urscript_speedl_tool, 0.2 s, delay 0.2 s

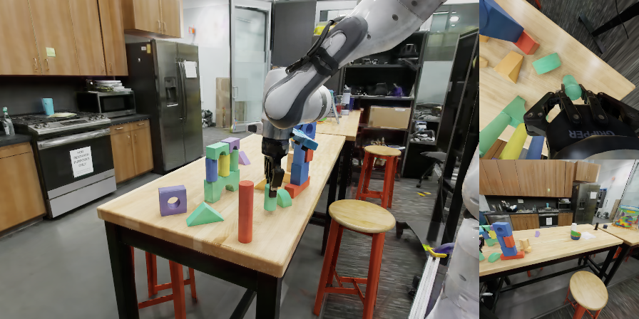R 98 326 740, -2 100 3, 12 3 -99, 38. Camera 399, 0 30 95, 100 -1 0

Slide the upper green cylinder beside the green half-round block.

speedl(in_tool([0.000, 0.000, 0.000, 0.00, 0.00, 0.00]), a=5)
rq_move(255)
